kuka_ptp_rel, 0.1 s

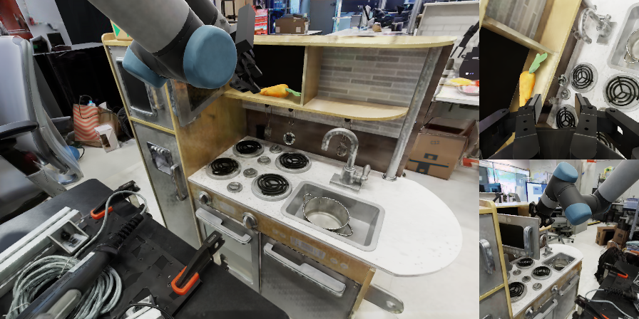R joints -188 -66 114 -184 -90 60, 692 32 413, 70 -11 -70, -68 -41 -61, 42. Camera 195 -331 571, 63 55 -54, 63 -78 -5

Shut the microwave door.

PTP_REL {A1 -1.23, A2 -4.71, A3 5.36, A4 0.64, A5 1.14, A6 -5.53}
GRIP(42.3)
